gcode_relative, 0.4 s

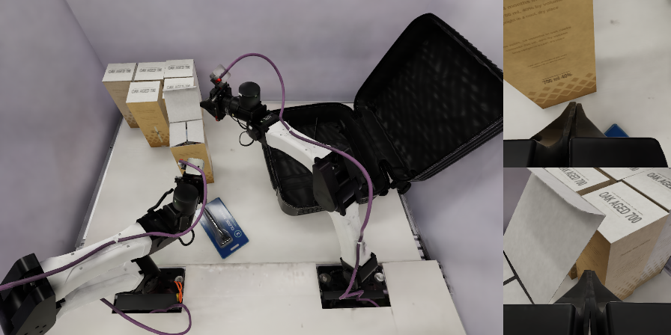R 487 150 272, 48 88 -3, 88 -48 1, 0. L 275 164 150, 95 -10 -29, -12 -99 -8, 0. Camera -108 10 852, 52 -2 -85, -1 -100 1

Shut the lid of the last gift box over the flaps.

T1 G91 G1 X-7.2 Y12.4 Z21.4 A0.2 B0.1 C0.0 S0.0
T2 G91 G1 X7.9 Y-25.3 Z-43.4 A1.4 B-0.9 C8.1 S0.0
